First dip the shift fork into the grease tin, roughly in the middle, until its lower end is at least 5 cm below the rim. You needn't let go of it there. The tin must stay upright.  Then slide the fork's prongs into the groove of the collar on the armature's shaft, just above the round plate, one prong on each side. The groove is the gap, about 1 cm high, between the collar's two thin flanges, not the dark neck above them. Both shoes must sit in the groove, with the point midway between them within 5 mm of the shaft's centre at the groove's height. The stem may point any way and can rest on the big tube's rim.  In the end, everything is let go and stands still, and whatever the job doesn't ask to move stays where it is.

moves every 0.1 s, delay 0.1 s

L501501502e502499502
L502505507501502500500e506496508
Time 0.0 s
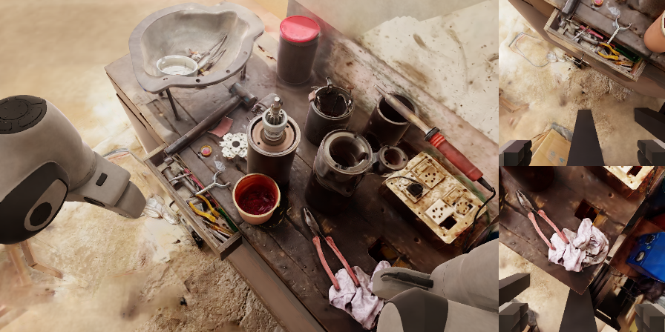C562 R570652266502600498596498473078e535565157 L426652311498600499594502467079e390565203

L504512516502505501500e513492518
L507521526503508501500e522486531
L510533535503511502500e531482547
L512546541502514502500e537479564
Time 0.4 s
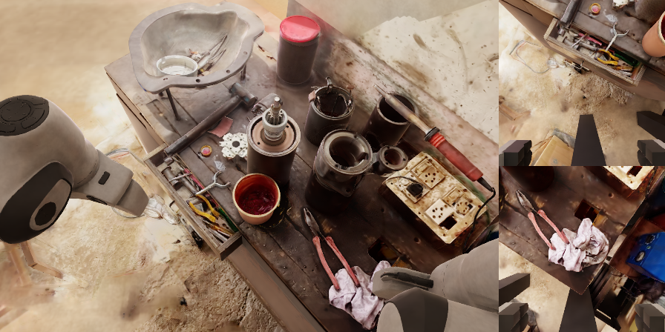C562 R570652266502600498596498473078e535565157 L428654316498600505592504461079e393563208

L516556546501516501500e539480579
L520564548501518500500e538484592
L524570548501519498500e534490602
L528575546501521495500e528498608
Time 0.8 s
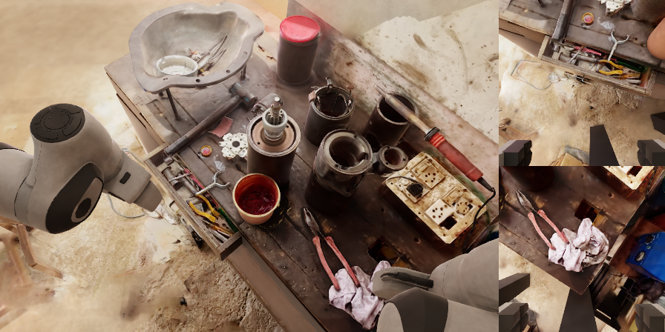C562 R570652266502600498596498473078e535565157 L431666326497599511585508448079e401559222

L531578541501521492500e519507612
L533578536502520490500e510517612
L535576530503518488500e503525609
L537571525504517486500e495533603
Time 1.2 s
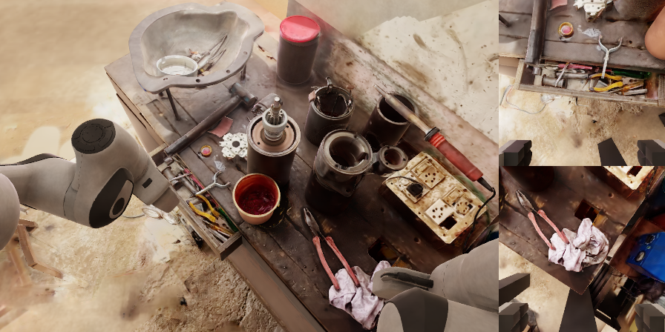C562 R570652266502600498596498473078e535565157 L440687337506599515572506431079e407560250

L537563521505514484500e486539595
L535554518506511484500e480542585
L533545515507508484500e477544575
L530536513507506485500e476543563
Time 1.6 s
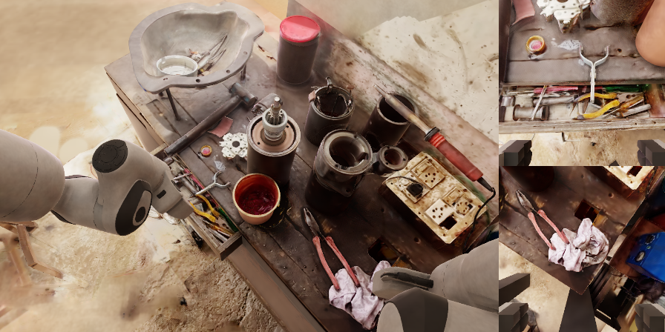C562 R570652266502600498596498473078e535565157 L451705342523595521561502421079e405570276

L525528511506504487500e477539552
L521520509505502489500e479533540
L516513506504502492500e483525528
L511508504502501494500e487517518
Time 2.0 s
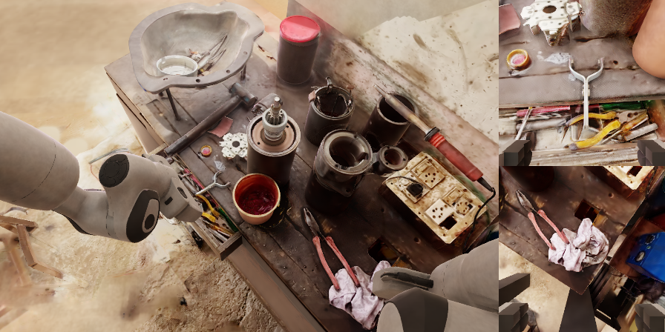C562 R570652266502600498596498473078e535565157 L456711344534591525558501419079e400578288

L505506504501500496500
L502504504
L502503502
L502503501
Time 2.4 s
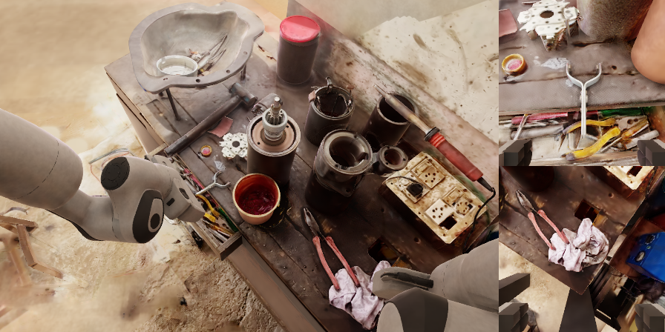C562 R570652266502600498596498473078e535565157 L457712345535590526558501419079e399580291

L502504501
L502504501
L502503500
L502502500
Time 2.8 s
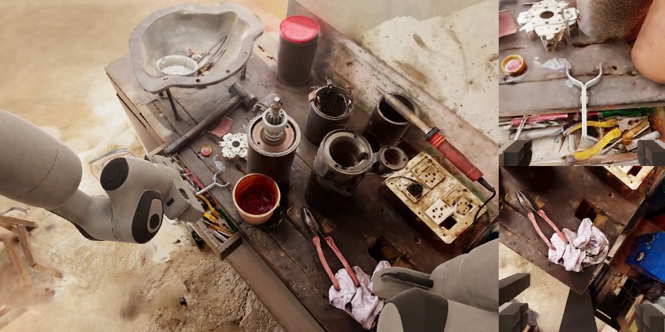C562 R570652266502600498596498473078e535565157 L457712345537589526558500419079e398581292

hold
hold
hold
hold
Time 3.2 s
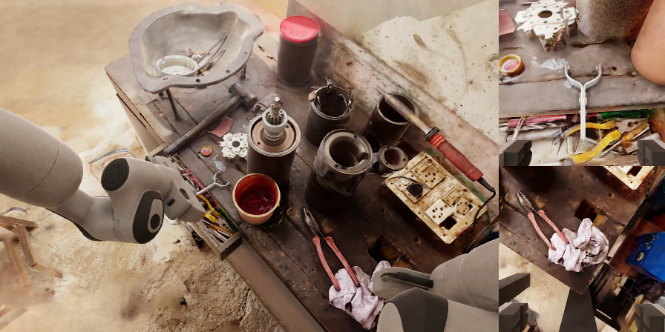C562 R570652266502600498596498473078e535565157 L458713345537589526558500419079e397582293

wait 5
L503506502500500501460
L506513504500500501460
L508518506500501501474
L509522507
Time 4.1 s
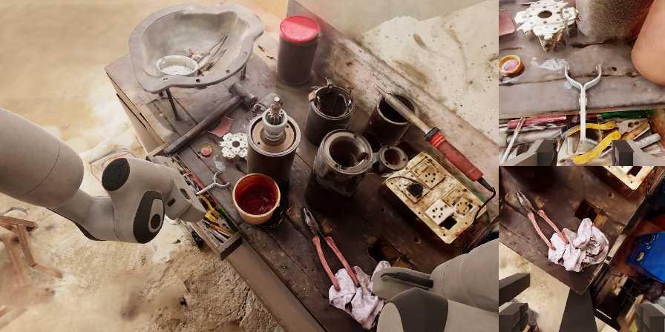C562 R570652266502600498596498473078e535565157 L458714345537589526558500418033e398583293

L509522507500500500510
L507521507
L506519506
L505518506
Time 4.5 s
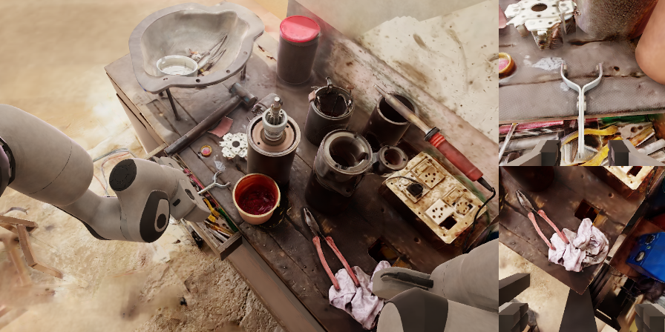C562 R570652266502600498596498473078e535565157 L461717346538589526558499418035e400586296

L505517506
L505516506
L503513505
L502511504
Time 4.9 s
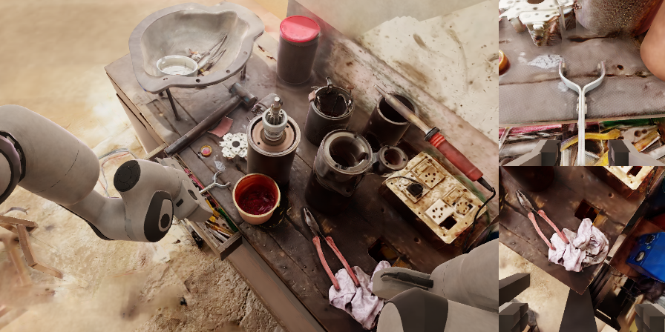C562 R570652266502600498596498473078e535565157 L462721347538589525558498419035e400589299

L501509503
L500507503
L500507502
L500507502
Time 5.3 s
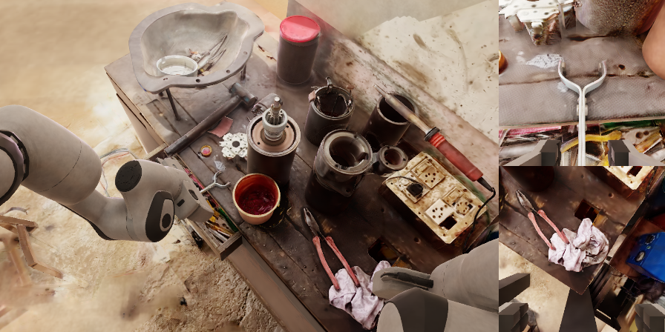C562 R570652266502600498596498473078e535565157 L462721348538589526558499418035e401590299

L501506502
L501505501
L501503501
hold
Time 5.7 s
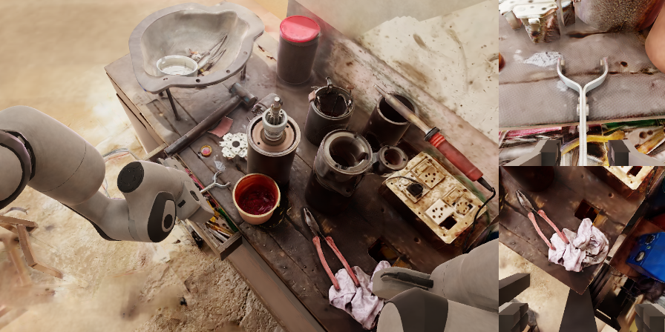C562 R570652266502600498596498473078e535565157 L462723348537589526557500418035e402591300

hold
L499498500
L499498500
hold
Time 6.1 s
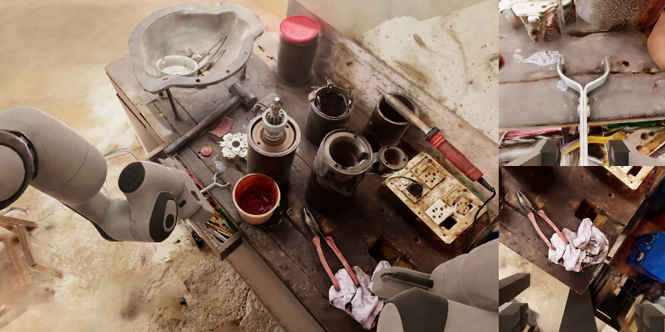C562 R570652266502600498596498473078e535565157 L462723348537589526558500418035e402591300

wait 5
L499498500500501500465
L499498500500501500465
L499498500500500500482
hold
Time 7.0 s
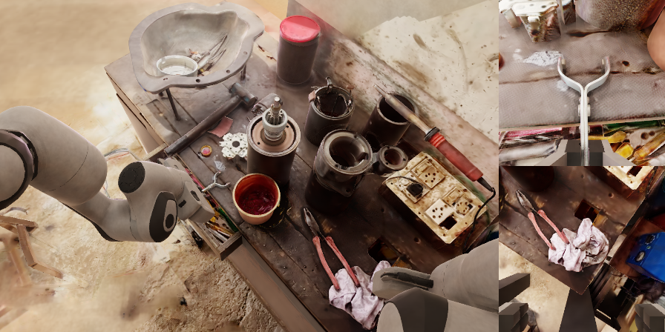C562 R570652266502600498596498473078e535565157 L462723348537589526557500418005e402591300

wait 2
L499492499499500501496
L499487499498500502496
L500472498496499504496
L501459496494498506496
L503442493492497509496
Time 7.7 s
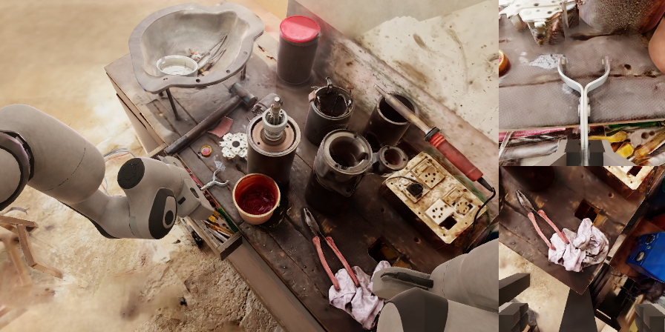C562 R570652266502600498596498473078e535565157 L462720349536590525558500418006e403587297

L506429490490496512496
L508422485489495515496
L509419483488494517496
L515426479487493518496
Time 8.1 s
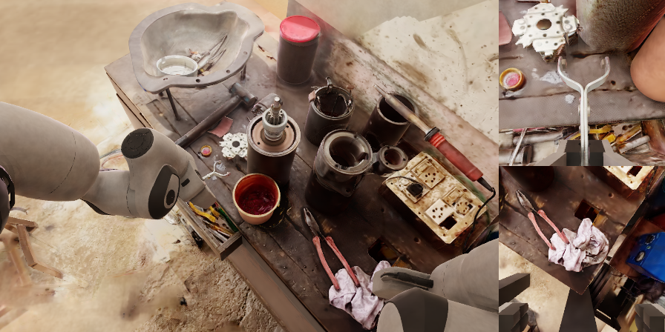C562 R570652266502600498596498473078e535565157 L464700348523596513559497420006e411571277

L520437478487492519496
L524457478487492519496
L527473479487493519496
L522489486490494515496
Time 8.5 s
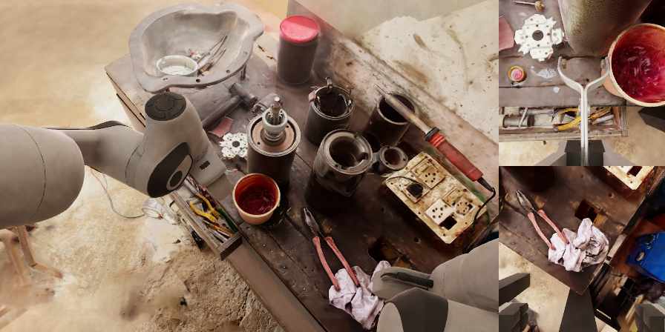C562 R570652266502600498596498473078e535565157 L472681339505600500565496424006e415563260

L525496486490495515496
L527499486490495515496
L527502488491495514496
L528504490492495513496
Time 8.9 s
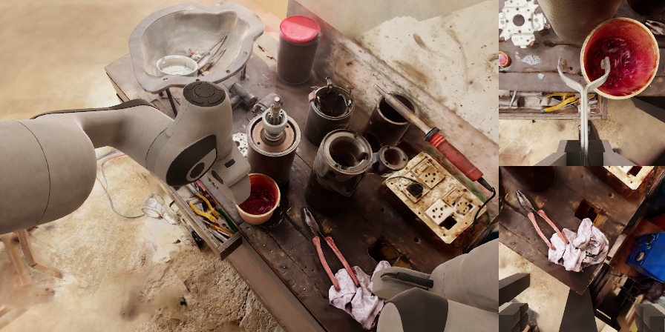C562 R570652266502600498596498473078e535565157 L478677333495599490568496426006e417563260

L525506492493496512496
L521507494494497511496
L518507497496497510496
L515507499497497510496
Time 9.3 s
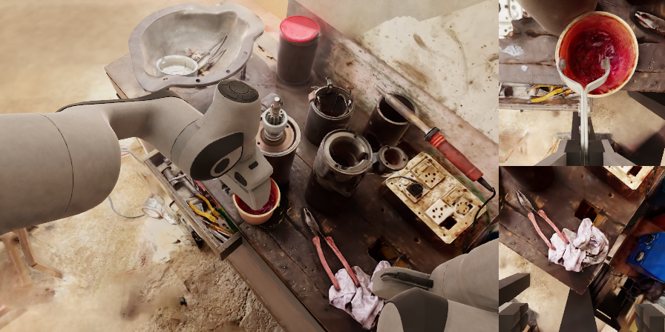C562 R570652266502600498596498473078e535565157 L485676329487597481570495429006e420565263

L511506501499498509496
L510506501499498508496
L509506501499498507496
L509506501499498507496
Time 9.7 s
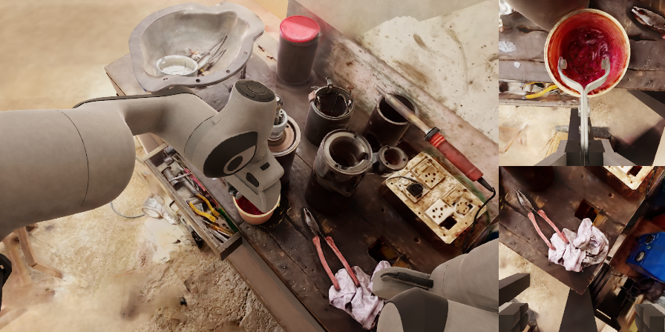C562 R570652266502600498596498473078e535565157 L489676327483596477571496430006e423567265

L509506500499498507496
L508506501500498507496
L506506502500498506496
L504506504501499506496
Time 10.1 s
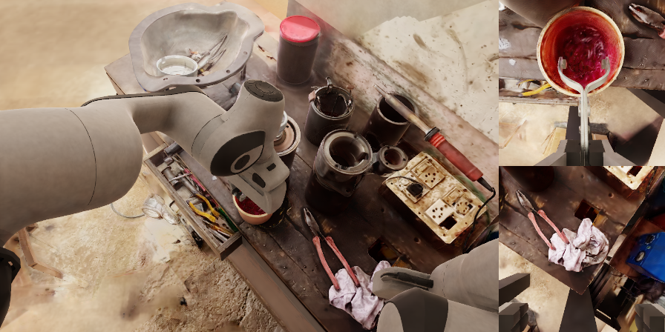C562 R570652266502600498596498473078e535565157 L491676325481595475572496430006e424568266

L502506505501499505496
L502506505502499505496
L501507504502499505496
L502506503501499504496
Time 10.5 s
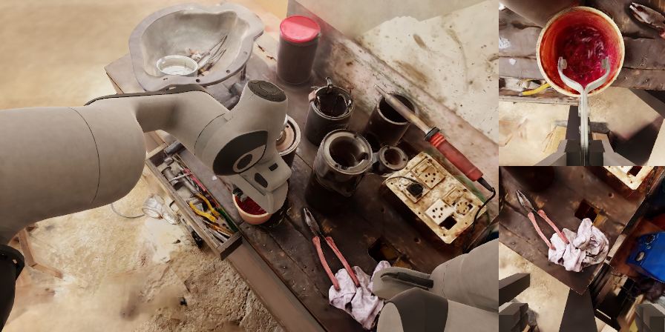C562 R570652266502600498596498473078e535565157 L491677326479595476572498431006e425568267

L502505502
L501502502
hold
hold
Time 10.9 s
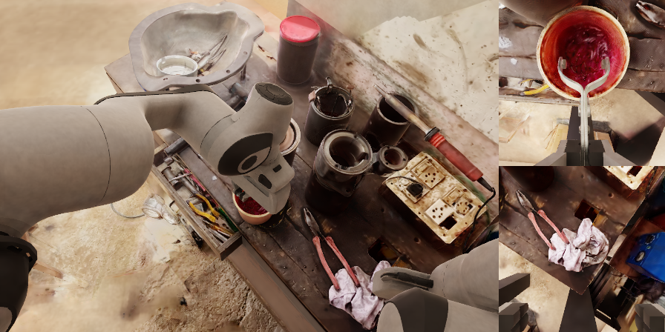C562 R570652266502600498596498473078e535565157 L492678326477594476572500431006e426569269

L499498500
L498498500
L498499499
L498499499
L498499499
L498499499
L498499499
L498499499
L499503500
L500507501
L502518502500500501496
L505529504
L507540505
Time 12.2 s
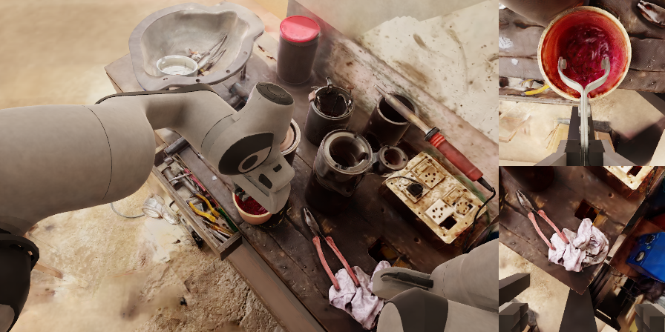C562 R570652266502600498596498473078e535565157 L491679327476594476572500431006e426570270

L510548506
L510547506
L510542507
L510531507
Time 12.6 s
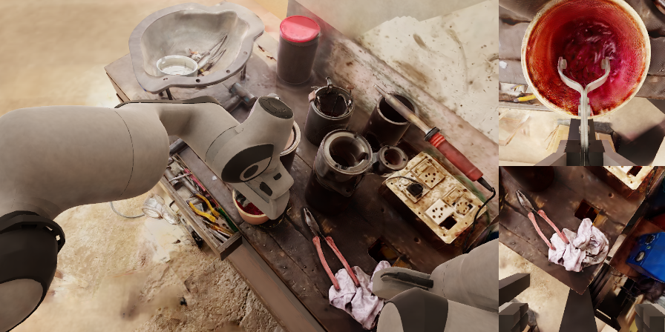C562 R570652266502600498596498473078e535565157 L492690327476594475572501431006e429574274

L509522507
L509513507
L508508506
L507506506
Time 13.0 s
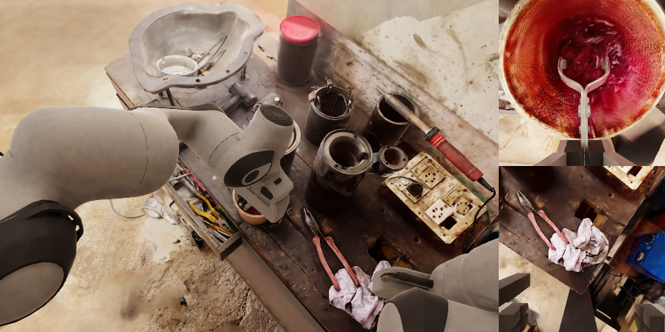C562 R570652266502600498596498473078e535565157 L492696327475594475572500431006e431577277

L507506505
L506506505
L506507504
L504506502
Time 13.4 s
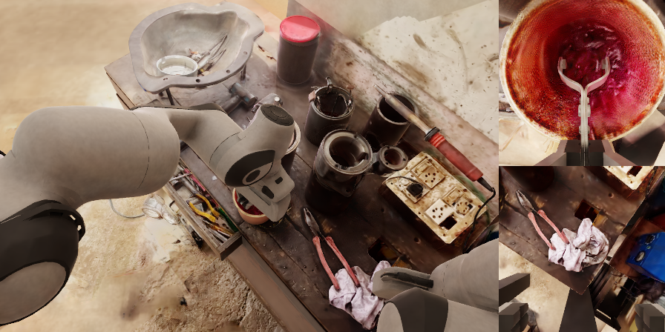C562 R570652266502600498596498473078e535565157 L493696328476594476572500431006e431577278

L502504501
hold
hold
L500498501
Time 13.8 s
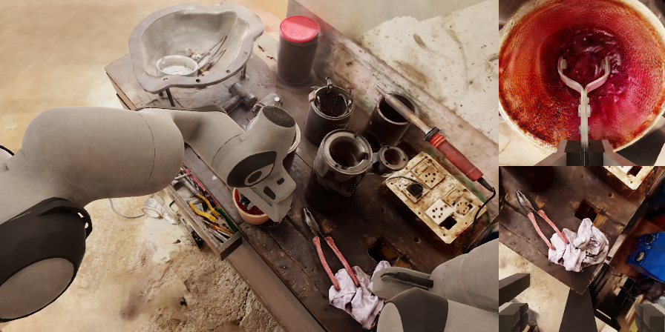C562 R570652266502600498596498473078e535565157 L494698329476594476572500431006e432578279

L499498500
L499498499
L499499499
L499499499
L499499499
L499499499
L499499499
L498493498
L497487497501500499496
L495472496503500498496
L493458494504500496496
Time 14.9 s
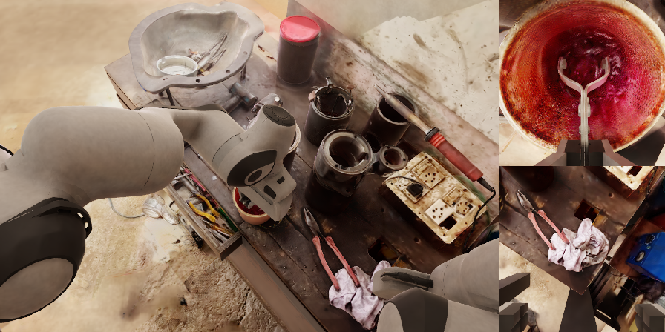C562 R570652266502600498596498473078e535565157 L495696330477594477572501431006e431577277

L489441493508500493496
L485430491510500490496
L483430493512500486496
L481435495514500483496
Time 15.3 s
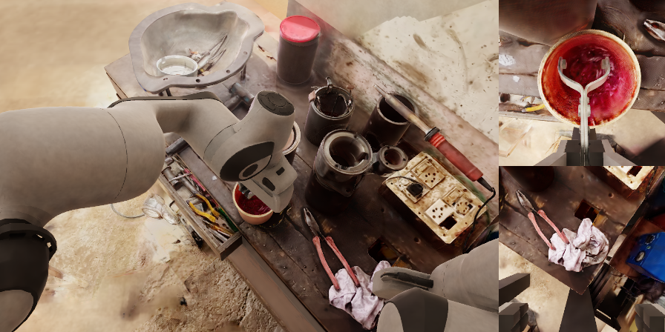C562 R570652266502600498596498473078e535565157 L495682331482597485572503431006e427571270

L481449499515501481496
L482460503515501481496
L485475509515501481496
L489484515515501482496
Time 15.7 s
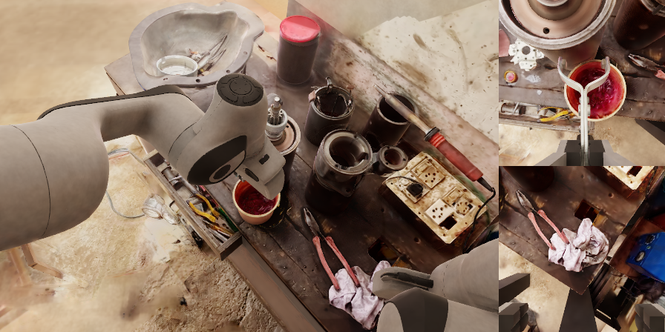C562 R570652266502600498596498473078e535565157 L492665334499600503573503432006e418562256

L494498518513501484496
L497507519510501488496
L499512517507501490496
L500513516505501492496
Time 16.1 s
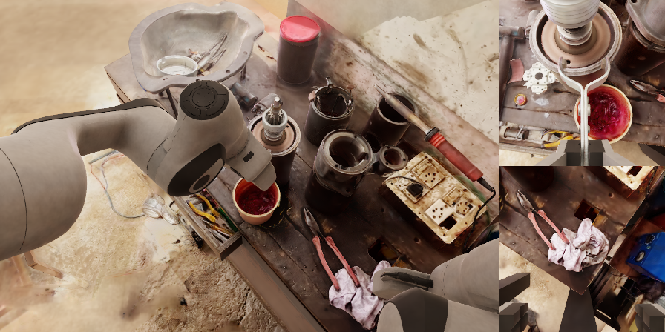C562 R570652266502600498596498473078e535565157 L491663340515597519574503432006e415561252

L501513515503502494496
L500511512502502495496
L500510510501501496496
L501509510501501496496
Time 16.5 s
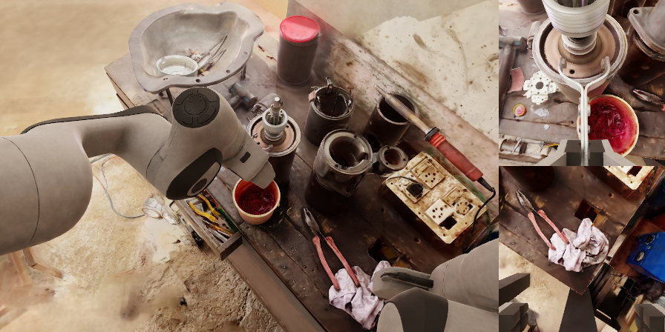C562 R570652266502600498596498473078e535565157 L492665343519595523573502432006e416562255

L501509510501501497496
L501510511501501497496
L501510511501501497496
L500509510501501497496
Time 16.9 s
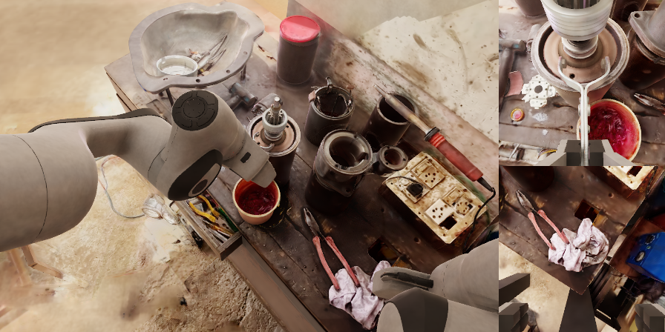C562 R570652266502600498596498473078e535565157 L493667345521595524573501432006e416562256

L499507509
L499505508
L498504507
L498503507
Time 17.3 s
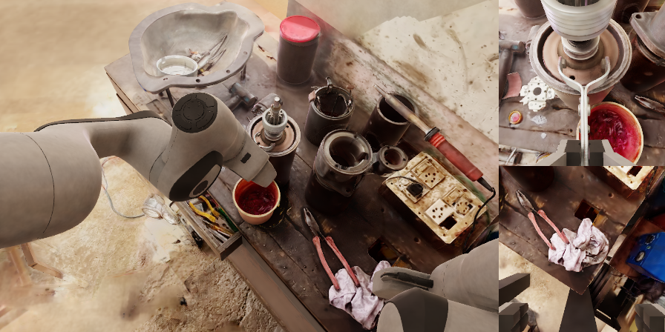C562 R570652266502600498596498473078e535565157 L494668345522594525573501432006e417563258

L498503507
L498503506
L500503504
L502501501
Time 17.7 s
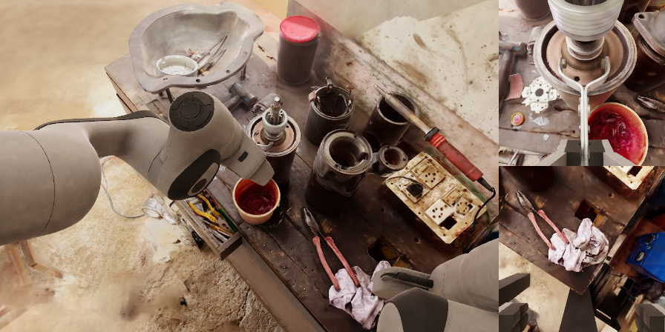C562 R570652266502600498596498473078e535565157 L492668347522594525573501431006e417563258

L503500500
L503499499
L502499498
L501499498
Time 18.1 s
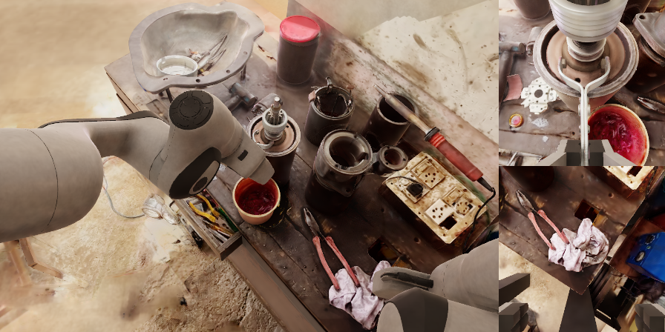C562 R570652266502600498596498473078e535565157 L493669347523594525573500431006e417563259

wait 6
L501500501
L504500503499500502496
L505501504
L505501504
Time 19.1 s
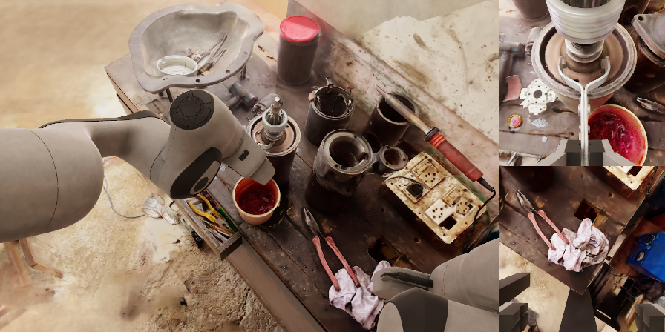C562 R570652266502600498596498473078e535565157 L493668347523594525573500431006e417563259

L504502503
L503503502
L502503501
L502502501
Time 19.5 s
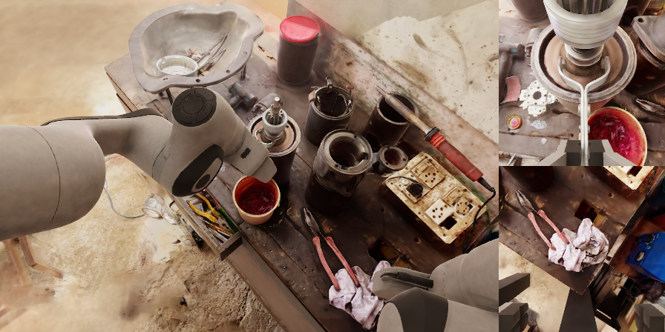C562 R570652266502600498596498473078e535565157 L494669348523594524573500431006e417564260

L502501501
L502501501
hold
hold
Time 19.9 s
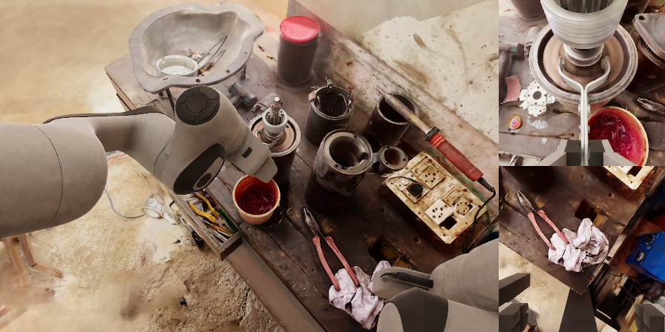C562 R570652266502600498596498473078e535565157 L494669348522595524572500431006e418564261

hold
hold
hold
hold
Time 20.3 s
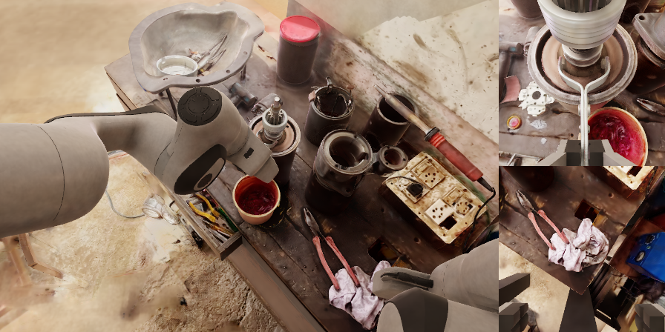C562 R570652266502600498596498473078e535565157 L495669348522595524573500431006e418564261

L498499501
L498499501
hold
hold
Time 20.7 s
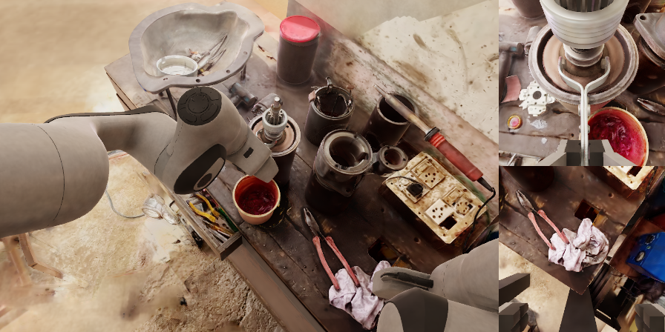C562 R570652266502600498596498473078e535565157 L495669348522595524573501431006e418564261

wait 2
L501500501
L503500502
L502501502
L502501502
L501502502
L501502502
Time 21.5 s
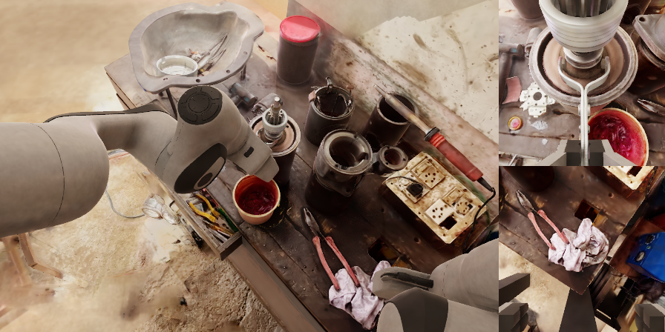C562 R570652266502600498596498473078e535565157 L495669349522595524573501431006e418564261

L501502501
L501502501
L502502501
L501502501
L501501501
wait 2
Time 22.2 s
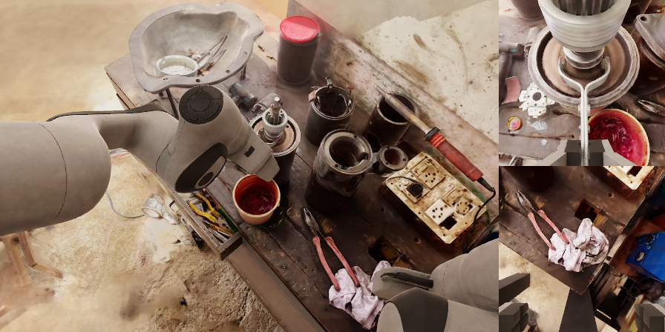C562 R570652266502600498596498473078e535565157 L495669349522595524573501431006e418564262

L502500502
L504500504
L504501504
L503501503
L502501502
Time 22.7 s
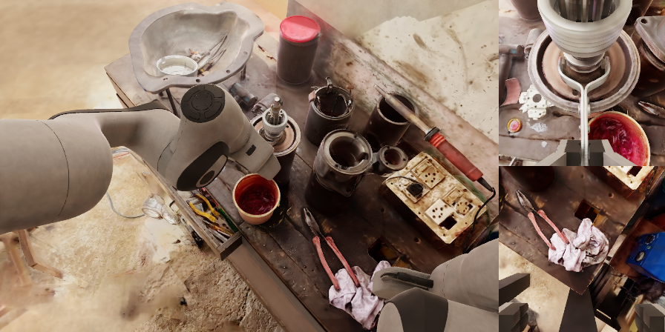C562 R570652266502600498596498473078e535565157 L496669350522595524573501431006e418565262

hold
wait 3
L501500501
L503501503
L505501505501500499496
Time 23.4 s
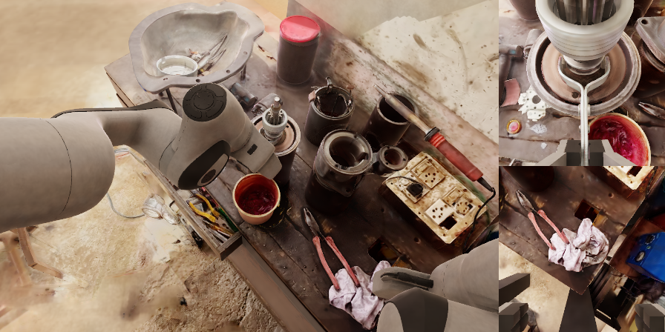C562 R570652266502600498596498473078e535565157 L497669350522595524573501431006e419565263

L506502506502500498496
L506503506503500497496
L506504506503500497496
L505503505503500497496
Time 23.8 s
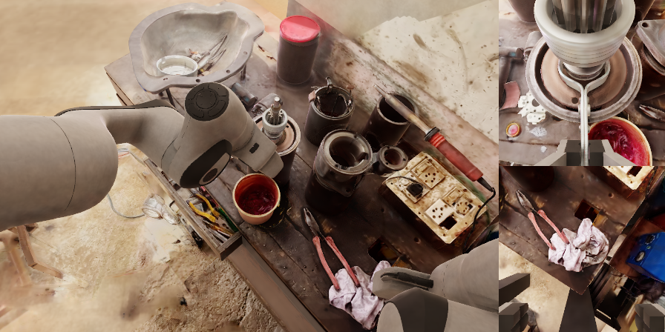C562 R570652266502600498596498473078e535565157 L498670352522594525573501431006e419566264

L503502503502500498496
L502501502
L502501502
L501501502
